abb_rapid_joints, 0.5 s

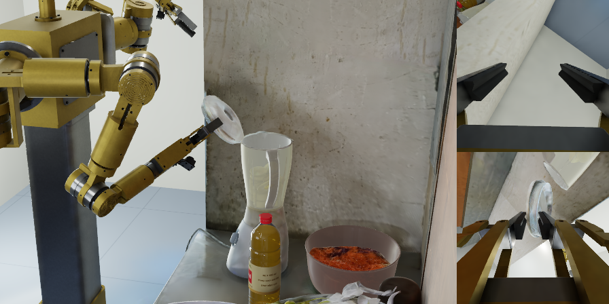R joints -1 90 -86 -115 -57 113 -64, 428 -104 507, 40 89 20, -65 43 -63, 23. L joints 13 -67 -69 -115 41 -86 -31, 196 549 608, 76 -1 -65, -31 87 -38, 91. Camera 857 -1698 1060, -22 91 -35, 97 24 0
T_ROB_R: MoveAbsJ [-0.6,89.7,-86.3,-114.6,-57.1,112.6,-64.2], vmax, fine, tool0;
T_ROB_R: g_MoveTo 23.4;
T_ROB_L: MoveAbsJ [13.1,-67.1,-69.0,-114.8,40.9,-85.9,-31.1], vmax, fine, tool0;
T_ROB_L: g_MoveTo 91.0;

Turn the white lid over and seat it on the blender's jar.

T_ROB_R: MoveAbsJ [-3.6,102.2,-83.1,-96.4,-41.7,102.3,-87.0], vmax, fine, tool0;
T_ROB_R: g_MoveTo 0.0;
T_ROB_L: MoveAbsJ [13.2,-67.0,-68.9,-114.5,41.0,-85.9,-30.9], vmax, fine, tool0;
